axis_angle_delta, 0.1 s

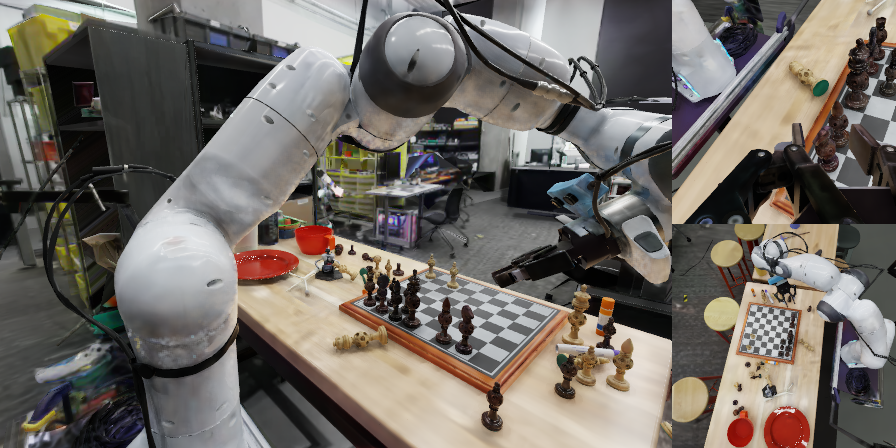R 451 -186 169, -53 68 -51, 84 48 -24, 39. Camera -97 -389 391, 64 73 -24, 75 -66 0

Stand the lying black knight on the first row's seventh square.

done
